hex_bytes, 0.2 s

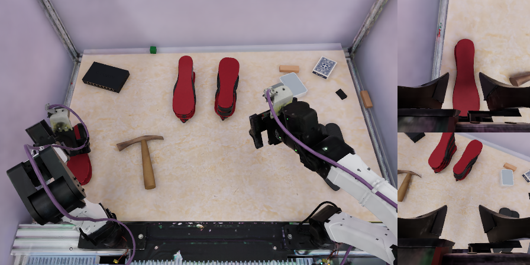R 166 759 442, -37 52 77, 90 0 43, 87. L -462 917 471, -12 69 71, 99 1 15, 82. Camera 956, -3 87 49, 100 3 0

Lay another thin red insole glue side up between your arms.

8008008008008008000007F580380780080080010D
